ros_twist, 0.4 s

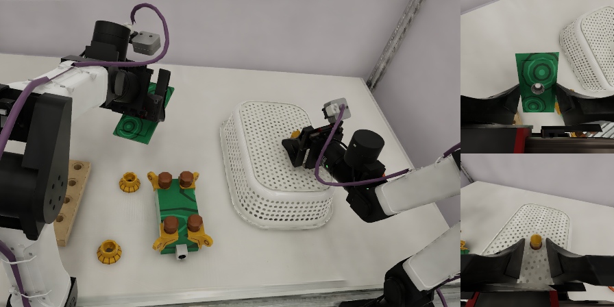R 367 -176 121, 93 34 -12, 34 -94 0, 49. L 412 158 151, 64 -46 -62, -47 -87 16, 78. Camera -249 190 731, 66 -24 -71, -15 -97 19

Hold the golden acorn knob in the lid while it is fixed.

right_twist: {linear: {x: 0.001, y: 0.001, z: 0.001}, angular: {x: 0.01, y: 0.01, z: 0.00}}
right_gripper: {position: 0.050}
left_twist: {linear: {x: -0.128, y: -0.217, z: 0.085}, angular: {x: -0.23, y: -0.45, z: -0.66}}
left_gripper: {position: 0.037}
